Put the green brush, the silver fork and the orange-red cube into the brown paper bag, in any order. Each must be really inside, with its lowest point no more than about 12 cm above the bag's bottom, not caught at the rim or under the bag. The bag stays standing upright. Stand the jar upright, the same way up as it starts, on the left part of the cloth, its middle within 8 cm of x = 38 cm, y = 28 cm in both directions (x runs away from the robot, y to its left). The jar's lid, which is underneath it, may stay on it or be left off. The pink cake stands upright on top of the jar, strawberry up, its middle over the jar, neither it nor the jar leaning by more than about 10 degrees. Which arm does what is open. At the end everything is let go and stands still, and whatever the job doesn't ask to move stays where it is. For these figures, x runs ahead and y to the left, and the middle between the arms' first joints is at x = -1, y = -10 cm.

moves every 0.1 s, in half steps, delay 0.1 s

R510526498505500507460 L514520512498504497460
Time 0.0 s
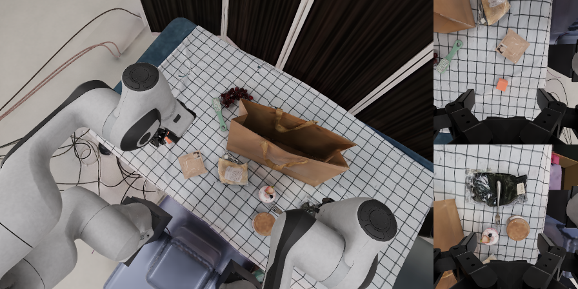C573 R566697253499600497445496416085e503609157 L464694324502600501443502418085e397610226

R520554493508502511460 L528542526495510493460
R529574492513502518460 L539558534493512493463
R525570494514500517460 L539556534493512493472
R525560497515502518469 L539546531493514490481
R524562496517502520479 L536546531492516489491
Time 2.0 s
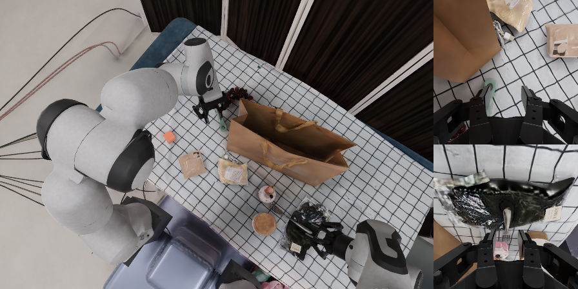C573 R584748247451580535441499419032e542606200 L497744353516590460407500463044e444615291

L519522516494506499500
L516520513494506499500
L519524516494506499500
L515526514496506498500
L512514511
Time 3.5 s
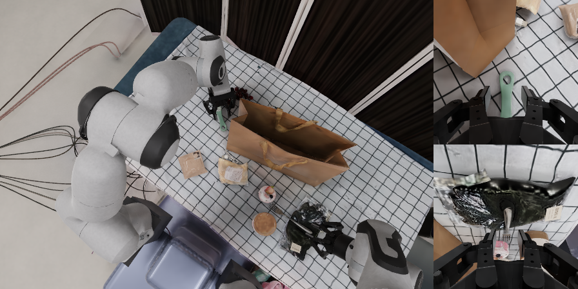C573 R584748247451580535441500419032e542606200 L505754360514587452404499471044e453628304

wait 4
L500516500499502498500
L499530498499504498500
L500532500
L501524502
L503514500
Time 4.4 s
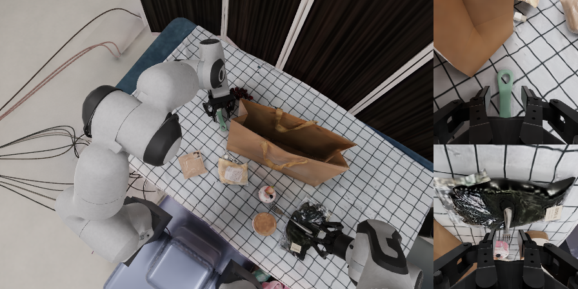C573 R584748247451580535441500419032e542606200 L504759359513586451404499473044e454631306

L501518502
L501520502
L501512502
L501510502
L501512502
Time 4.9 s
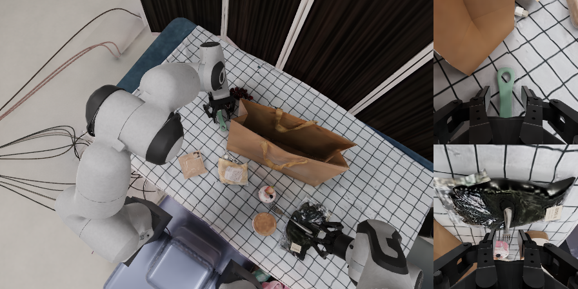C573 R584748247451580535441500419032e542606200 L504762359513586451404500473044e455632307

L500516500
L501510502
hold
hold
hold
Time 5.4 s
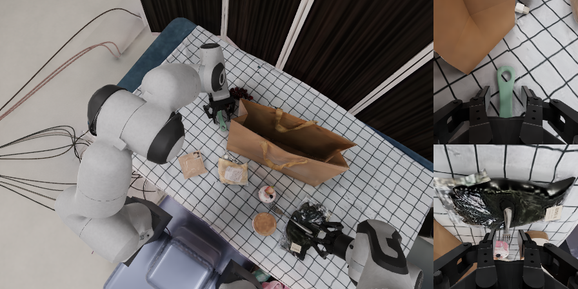C573 R584748247451580535441500419032e543606201 L504764359514586451404500473044e455633307

hold
R499516498 L500500500500502500460
R497532500 L500500500500502500460
R497544500 L500500500500500500460
R500542503 L500500500500500500470
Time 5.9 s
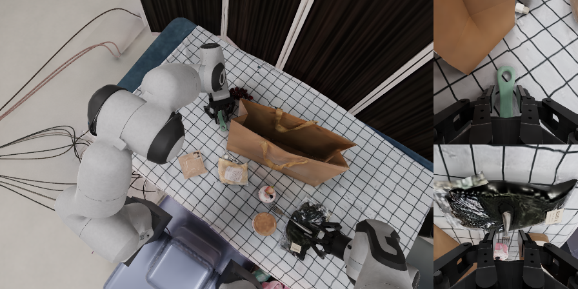C573 R584752247451580535441499419032e544607203 L505764359514586451404500473026e455633307

R502528503 L498500501500500500479
R503522500 L499500498500500500481
R503512498 L488488496500500500481
R503506500 L478474493500500500481
L467476491
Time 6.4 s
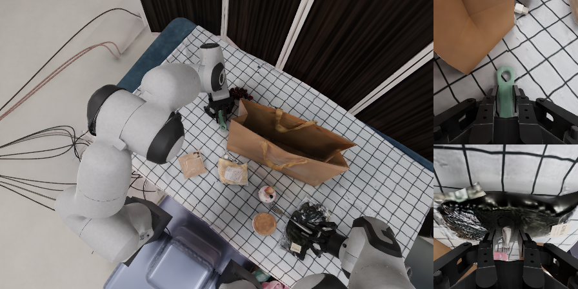C573 R583757248451580535441499419032e547610210 L503763359514586451404500473019e455632307

L469486490
L473500490
L483504493
L488502496
L488506496
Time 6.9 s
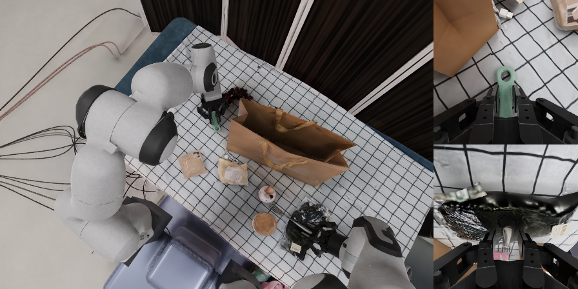C573 R584757248451580535441500419032e547610210 L497762357514586451404500473019e452629305

L489506498
L492508499
L497510500
L499510498
L501504502
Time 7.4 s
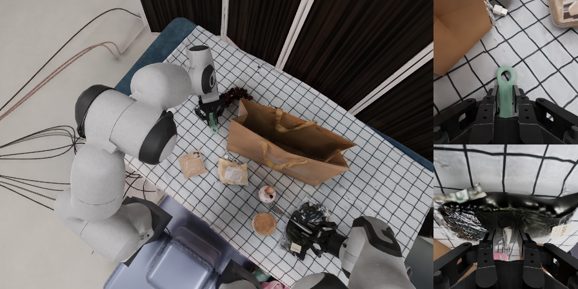C573 R584757248451580535441500419032e547610210 L495764356513586451404500473019e451629306

hold
hold
hold
R500500500500500500468 L503500500502500499531
R500498500500500500468 L503500500500500500531
R500498500500500500472 L502500499500500500530
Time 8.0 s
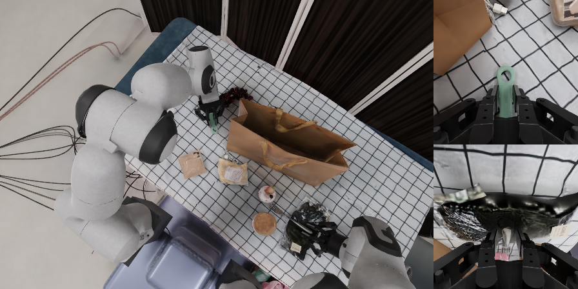C573 R584757248451580535441500419023e547610210 L495764356514586451404500473024e451629306

R499500498500500500481 L499498498500500500522
R499500498500500500487 L499476506498500501513
R499498498500500500487 L497456510497500500500
R503470493500500500487 L489444530489500498500
R508442490 L483452541483500497500
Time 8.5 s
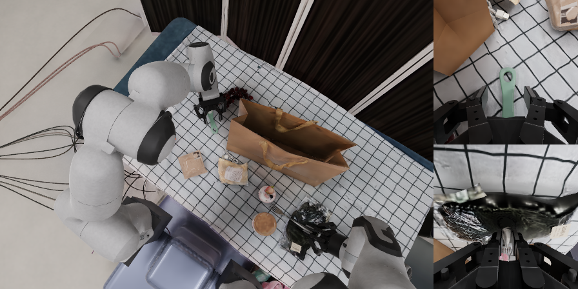C573 R584757247451580535441500419013e546609208 L495759358514585450404500473051e450629306

R509420489 L479470557478502496500
R506422488 L485480559477502494500
R499432498 L486492561477502494500
R495430511 L486502564478502493500
R491430519 L486518561481502494500
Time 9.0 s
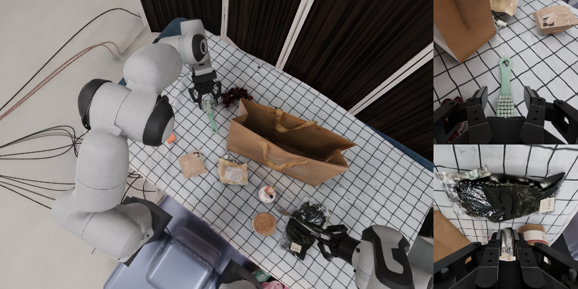C573 R585739246451580535441500419013e538604191 L490753372518574435404500473051e447640318

R491432519 L490528556482500495500
R491432519 L497538531490500500500
R492430520 L501542512
R492430520 L504534499
R491432521 L502526499
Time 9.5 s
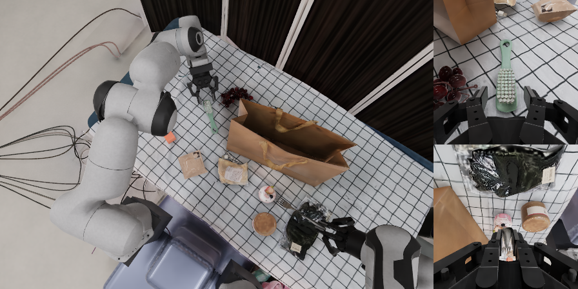C573 R583722252451580536441500419013e530603178 L489762380520566428404500473051e445660328

R492434523 L497512502
R493432522 L497504502
R493432522
R492432523
R491432526
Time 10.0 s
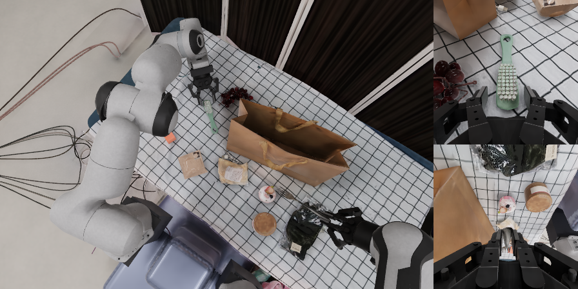C573 R581705259451580536441500419013e525603171 L489764380520567428404500473051e446661329

R492434527
R492436527
R492436527
R492436530495506496490
R491436533493510493490
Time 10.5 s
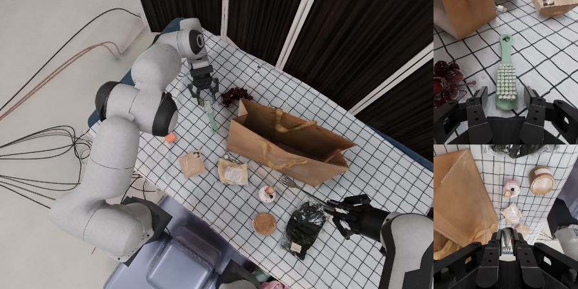C573 R579688267452580535441500420013e522604168 L488764380519567428404499474051e446661329

R490438534488514486490
R491440536487518485490
R492444540485522482490
R491448543482524481490
R491458550479524481490
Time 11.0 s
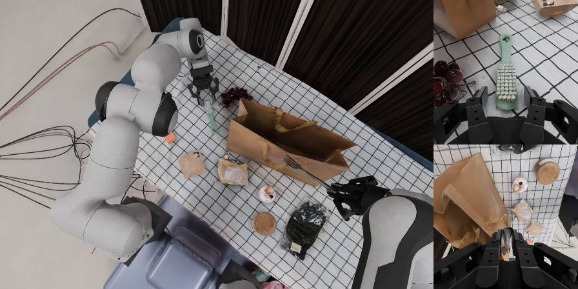C573 R576673277467589532429499430013e518604167 L488764380519567428404499474051e446661329

R489464554477524482490
R489482561476526483490
R489494564476528483490
R486512564476528483490
R485522559474526484490
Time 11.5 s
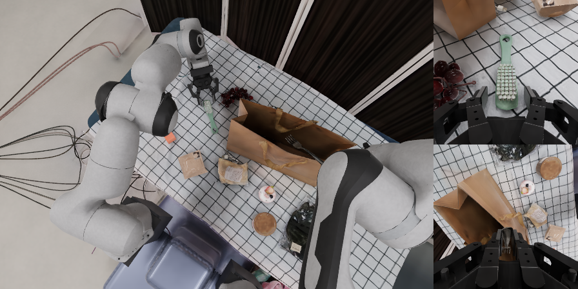C573 R572668292488598518414499449013e518602177 L488764380519567428404499474051e446661329

R486534554474526487490
R488538550472526488490
R488542545473526490490
R484544543473526490490
R484544540475524493490
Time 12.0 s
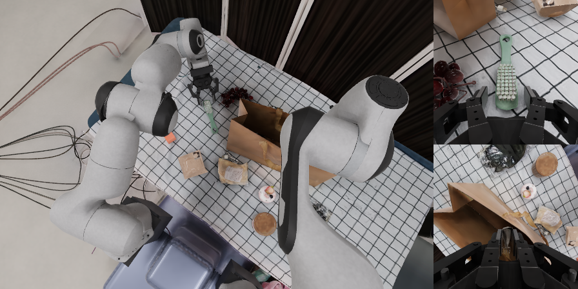C573 R567679305500600496404499471013e524603196 L488764380519567428404499474051e446661329

R484546540475522493490
R486546539478520496490
R483548539479518495490
R487552531486514498490
R492558520490508497490
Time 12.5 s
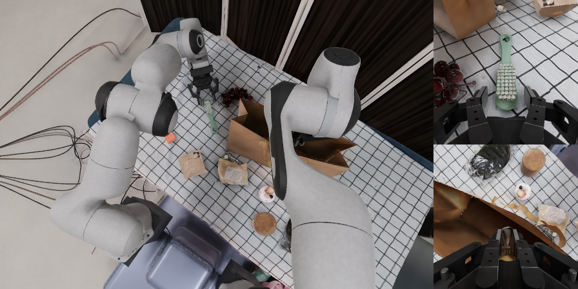C573 R561693315502597476401499489013e532608215 L488764380519567428404499474051e446661329

R500564507
R502566503
R503568500
R503564500
R504538502
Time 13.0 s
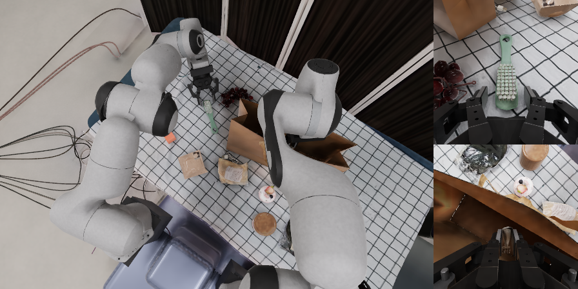C573 R560711316502596473400499491013e534612222 L488764380519567428404499474051e446661329

R504530502
R503526500
R503536500
R504532502
R506518501
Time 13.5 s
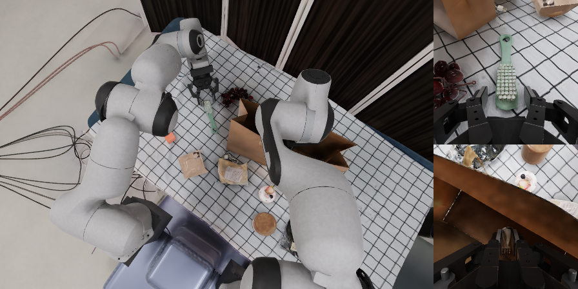C573 R560720317502596473400499491013e535614225 L488764380519567428404499474051e446661329

R504514499
R503514500
R502510503
R504510502
R504510502
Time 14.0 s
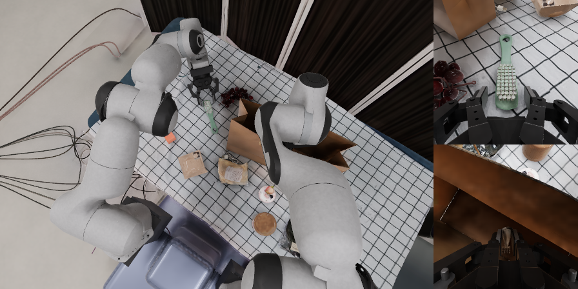C573 R560724317502596473400499491013e536615226 L488764380519567428404499474051e446661329

R503514500
R503508500
hold
R504496502
R504496502
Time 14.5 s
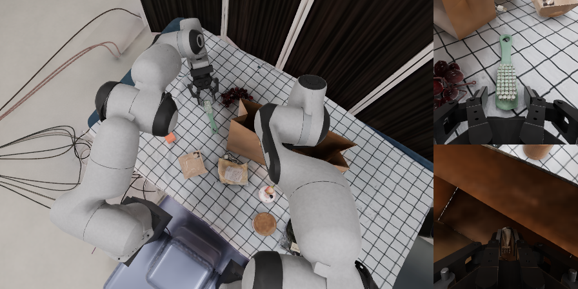C573 R560726317502596473400499491013e536615227 L488764380519567428404499474051e446661329

hold
hold
hold
hold
R500500500500500500527 L500500500500500500460
R500500500500500500527 L500498500500500500460
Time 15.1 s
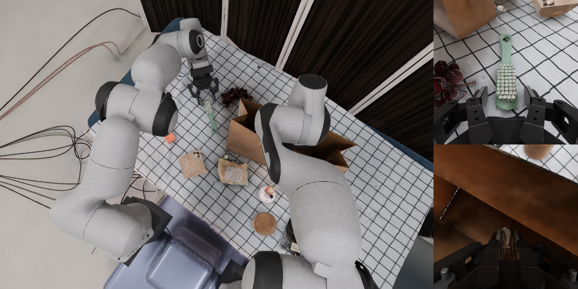C573 R561726317502596473400500491014e536615227 L488764380519567428404499474049e446661329

R500500500500500500526 L500498500500500500460
R500498500500500500517 L500498500500500500463
R500470500500500500508 L500500500500500500472
R500442500 L500500500500500500474
R499402498 L500464500500500500474
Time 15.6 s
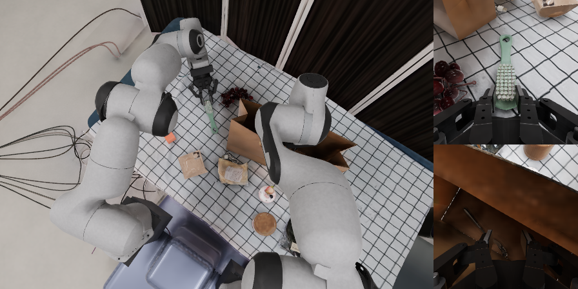C573 R561722317503596473400500491040e536614226 L488764380519567428404499474026e445660328

R496386498 L500430500500500500474
R497382500 L512398521506492501490
R498384501 L526396540510484503490
R514408471501496502500 L538404547511476502490
R530426442504494502500 L540404543511474505490
